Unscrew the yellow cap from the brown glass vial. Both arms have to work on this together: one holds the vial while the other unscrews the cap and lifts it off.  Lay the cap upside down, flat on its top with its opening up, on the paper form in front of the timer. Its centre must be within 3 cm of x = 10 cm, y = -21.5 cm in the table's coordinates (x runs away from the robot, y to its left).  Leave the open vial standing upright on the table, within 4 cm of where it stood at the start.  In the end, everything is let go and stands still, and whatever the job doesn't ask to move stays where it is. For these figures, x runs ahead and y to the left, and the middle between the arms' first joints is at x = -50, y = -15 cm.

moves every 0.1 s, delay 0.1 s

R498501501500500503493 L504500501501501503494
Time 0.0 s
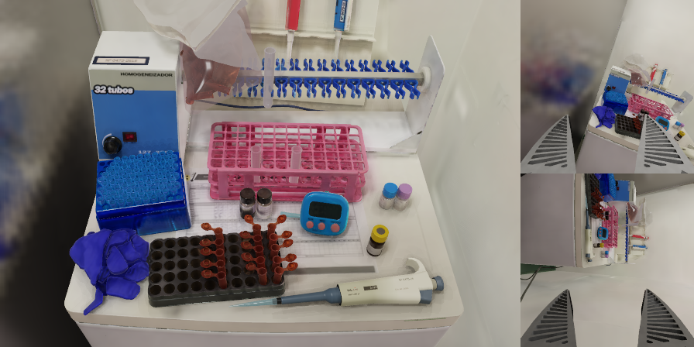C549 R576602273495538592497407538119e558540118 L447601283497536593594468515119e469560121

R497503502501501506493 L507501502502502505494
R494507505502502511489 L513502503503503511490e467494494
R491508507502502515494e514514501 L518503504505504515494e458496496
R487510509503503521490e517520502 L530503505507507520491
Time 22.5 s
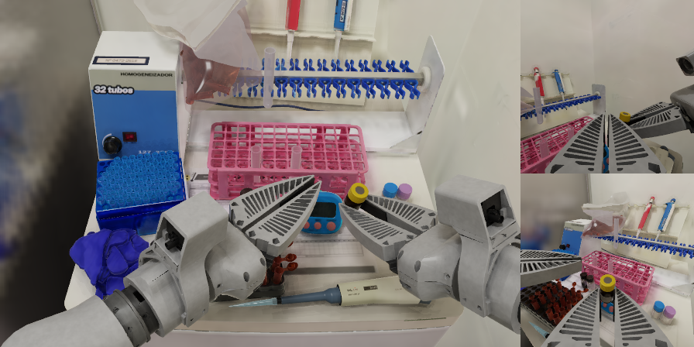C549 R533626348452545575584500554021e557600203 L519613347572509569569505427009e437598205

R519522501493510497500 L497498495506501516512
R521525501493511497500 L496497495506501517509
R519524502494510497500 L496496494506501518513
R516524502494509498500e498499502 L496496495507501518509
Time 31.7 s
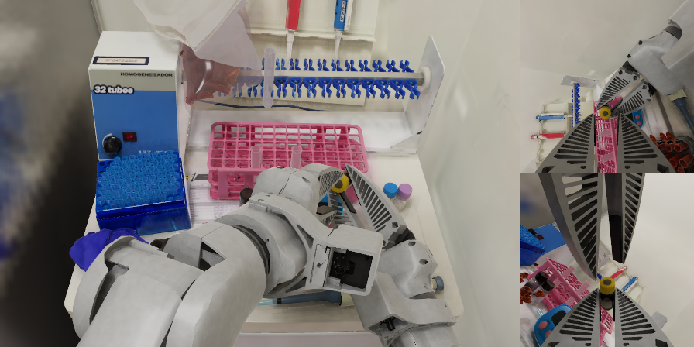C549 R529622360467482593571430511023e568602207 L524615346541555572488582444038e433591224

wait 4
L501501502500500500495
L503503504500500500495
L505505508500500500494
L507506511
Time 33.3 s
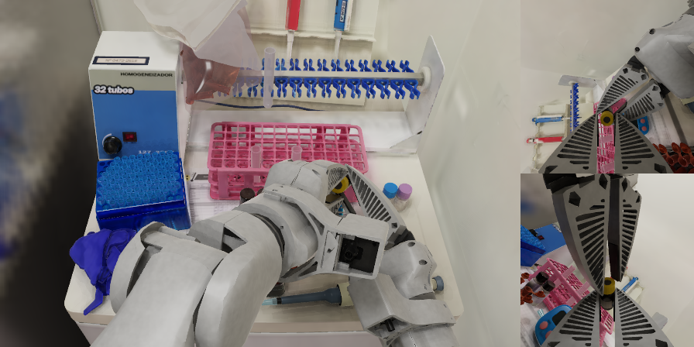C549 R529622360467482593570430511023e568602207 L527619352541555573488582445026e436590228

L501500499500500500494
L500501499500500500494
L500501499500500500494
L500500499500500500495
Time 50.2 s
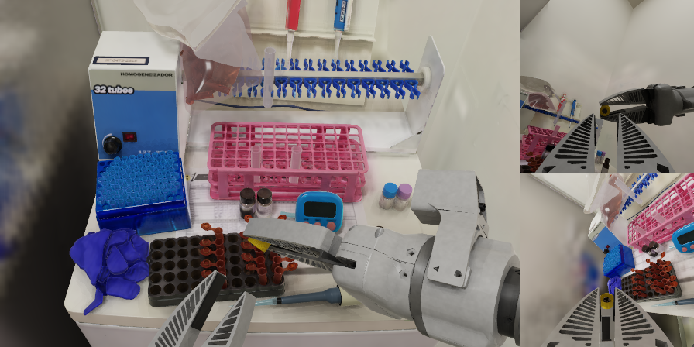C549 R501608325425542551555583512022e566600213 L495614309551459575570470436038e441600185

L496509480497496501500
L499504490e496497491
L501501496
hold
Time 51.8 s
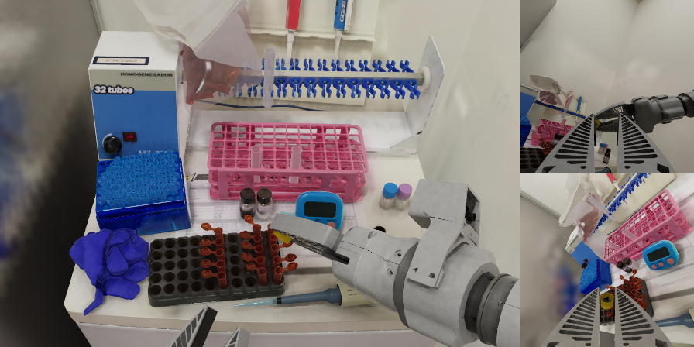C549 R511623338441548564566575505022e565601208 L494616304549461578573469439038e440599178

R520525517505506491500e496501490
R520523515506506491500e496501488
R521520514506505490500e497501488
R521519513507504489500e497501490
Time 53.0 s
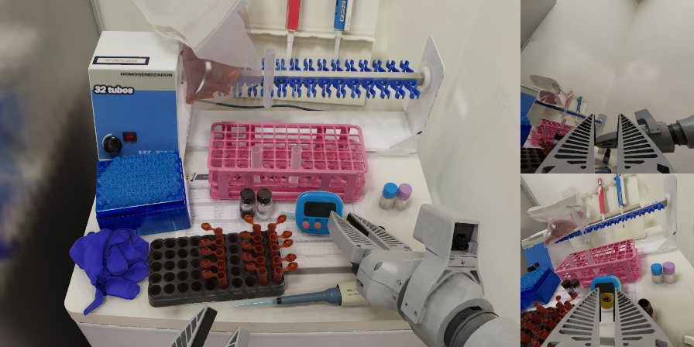C549 R531638353466543584593529523022e562602197 L494616304549461578573469439038e440599178

R495506494506493488500e497500491
R493506493505493488500e497500492
R492506493504493489500e498500493
R491506493503493491500e498500494
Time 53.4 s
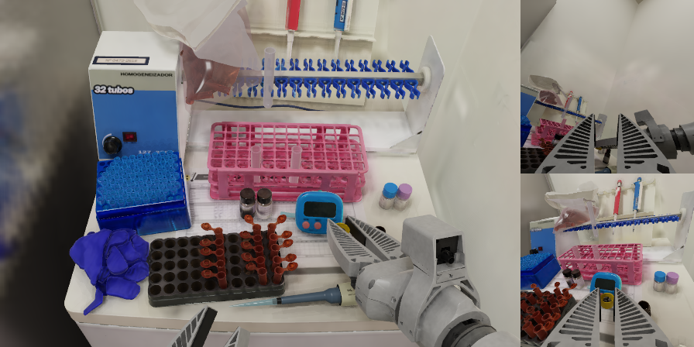C549 R530640351465541584594510533022e561602194 L494616304549461578573469439038e440599178

R492506493502494492500e498499495
R493506493502495493500e498499495
R494504494501496495500e498500496
R495504496500498497500e499500497
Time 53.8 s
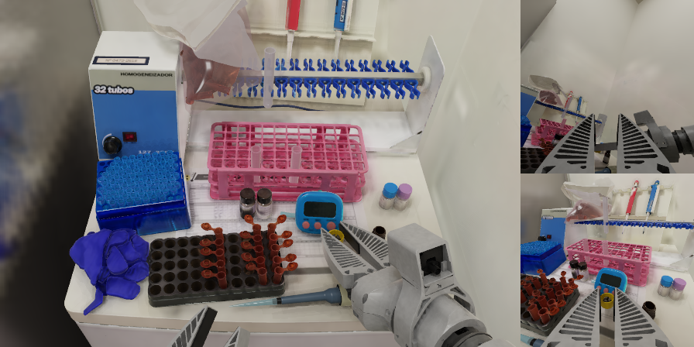C549 R528641349464542583592500540022e561601193 L494616304549461578573469439038e440599178

R497502498e499500498
R499502498
R500502499
R500502499
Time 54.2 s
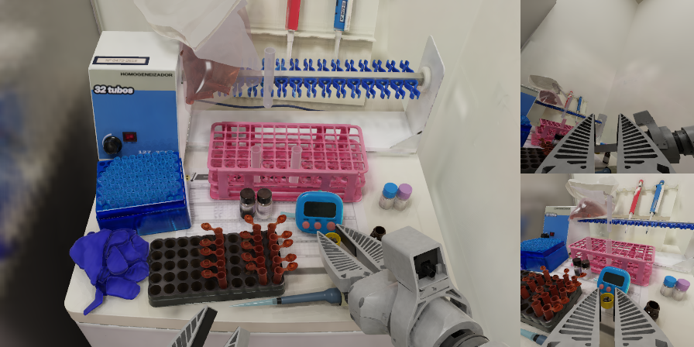C549 R527642348463542583591499541022e561601193 L494616304549461578573469439038e440599178

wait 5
R500503500
R500506500
R499511500
R499515500
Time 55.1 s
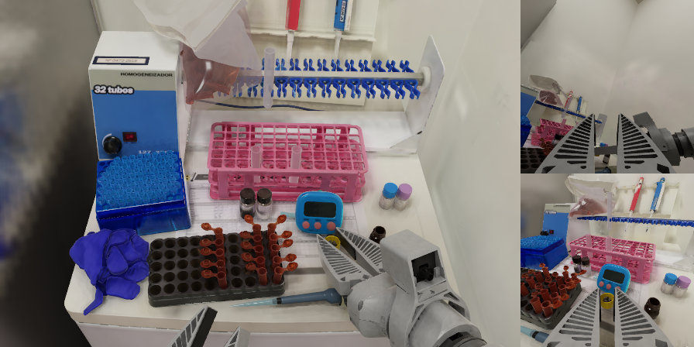C549 R527644348464543583591499540022e561601193 L494616304549461578573469439038e440599178

R499514499
R500512500501499501500
R500507500
R502505500
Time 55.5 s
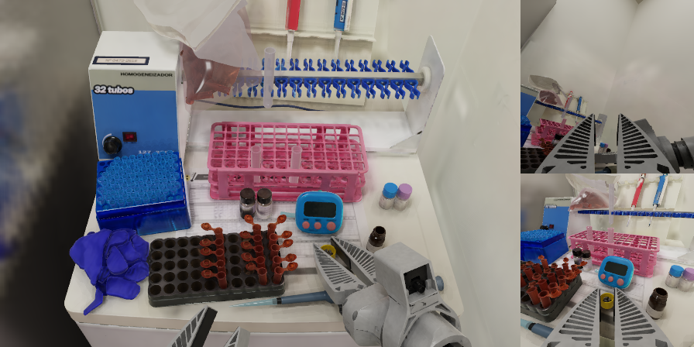C549 R526649348463542583591499541022e561601192 L494616304549461578573469439038e440599178

R503501501
R503501501
R503500501
R503500501
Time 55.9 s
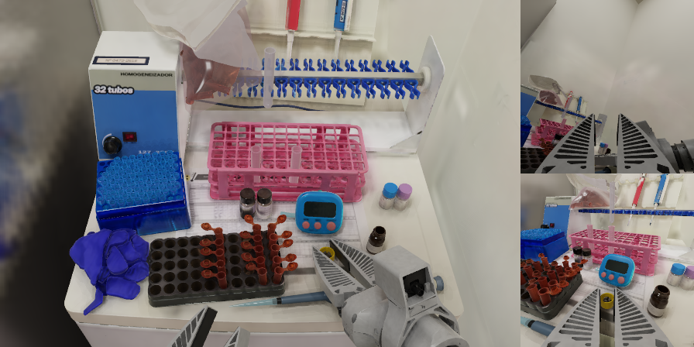C549 R526650348463542583591499541022e561601192 L494616304549461578573469439038e440599178

R503500501
R503500501
R502500501
hold
R501500500500500500514
R501500500500500500510
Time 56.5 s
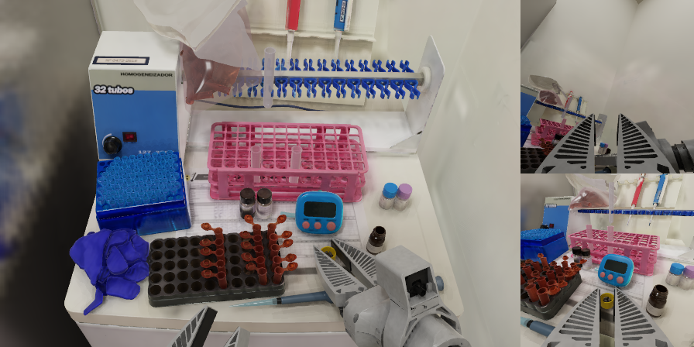C549 R526650348463542583591500541026e561601192 L494616304549461578573469439038e440599178

R500499500500500500505
hold
R500497499
R501495497
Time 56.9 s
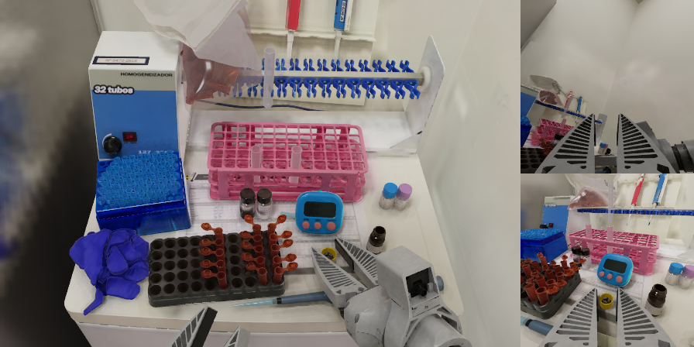C549 R527650348463542583591500541032e561601192 L494616304549461578573469439038e440599178

R502488493
R504485490
R505478484
R506473479
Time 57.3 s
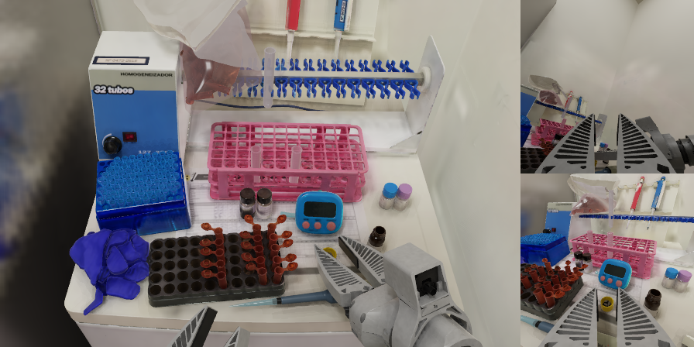C549 R528643344462542583591500541032e562601188 L494616304549461578573469439038e440599178

R506469476
R507469475
R506477481
R505485487
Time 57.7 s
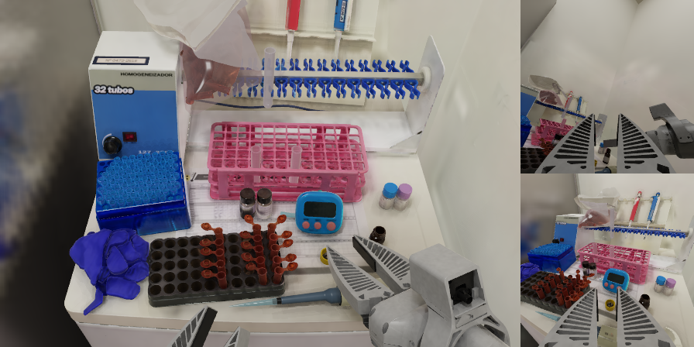C549 R530631336462541583591500542032e563601182 L494616304549461578573469439038e440599178

R503494493
R502498497
R502500499
hold
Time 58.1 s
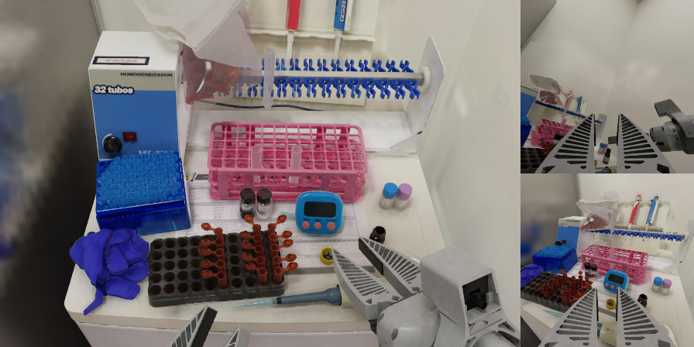C549 R530630335462542583591500542032e564600180 L494616304549461578573469439038e440599178

hold
hold
hold
hold
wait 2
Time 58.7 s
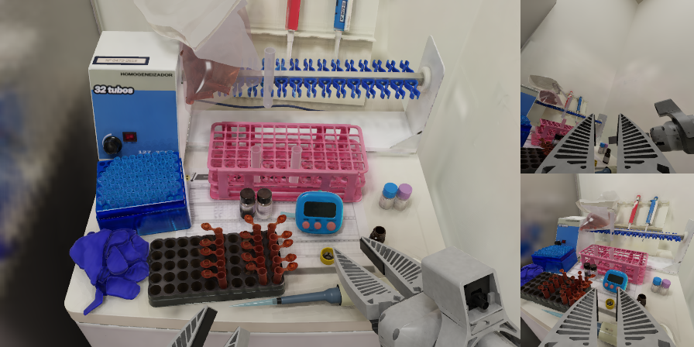C549 R531630334462542583591500541032e564600180 L494616304549461578573469439038e440599178

hold
hold
hold
hold
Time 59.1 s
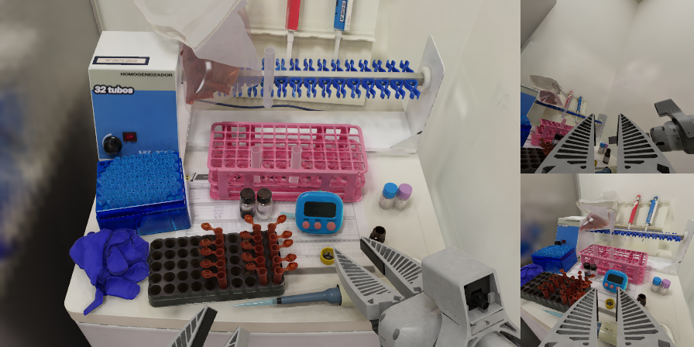C549 R531630334462542583591500541032e564600180 L494616304549461578573469439038e440599178

hold
hold
hold
hold
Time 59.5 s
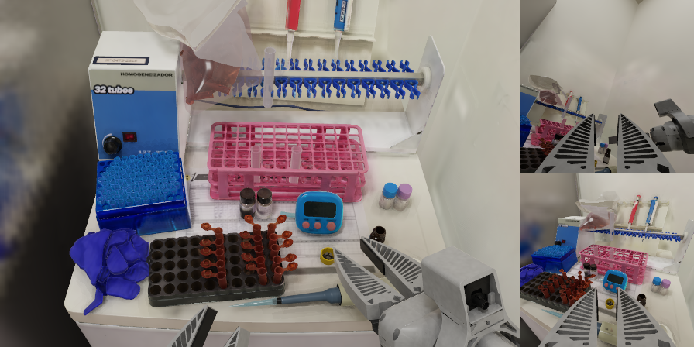C549 R531630334462542583591500541032e564600180 L494616304549461578573469439038e440599178

done
